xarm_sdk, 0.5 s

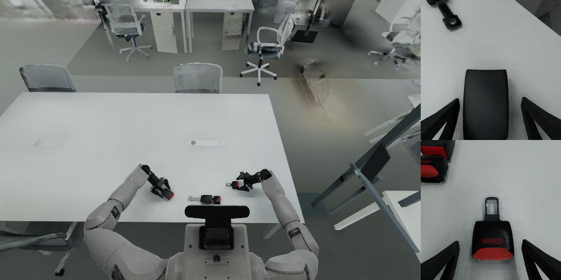R 575 -182 36, 2 77 -64, 100 -3 0, 71. L 514 307 28, -46 -62 -64, -81 59 1, 71. Camera -43 25 1311, 62 -1 -79, 0 -100 1
right.set_servo_cartesian([574.7, -182.0, 35.5, 180.0, -50.1, 88.2])
right.set_gripper_position(671)
left.set_servo_cartesian([513.6, 307.3, 27.9, 178.9, -50.4, -125.4])
left.set_gripper_position(671)

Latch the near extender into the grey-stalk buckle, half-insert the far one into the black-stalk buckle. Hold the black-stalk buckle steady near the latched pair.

right.set_servo_cartesian([576.7, -174.7, 23.7, 179.8, -50.2, 88.2])
right.set_gripper_position(678)
left.set_servo_cartesian([516.0, 302.2, 23.8, 180.2, -49.9, -126.3])
left.set_gripper_position(683)
